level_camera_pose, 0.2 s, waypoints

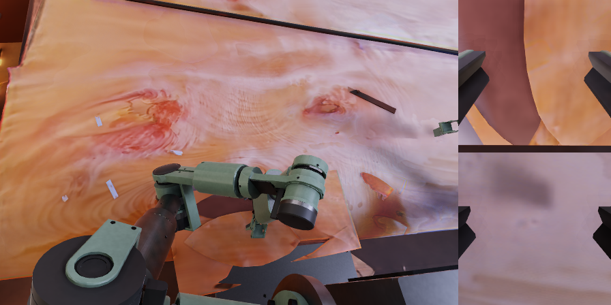R 715 721 445, -2 97 24, 100 -1 9, 75. L 100 747 196, -17 98 4, 5 5 -100, 67. Camera 755, 6 89 44, 100 -6 0
R679680361498597524600499509075 L525687299483598504505505400067

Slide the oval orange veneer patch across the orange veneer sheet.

L523684308492599507508508401066
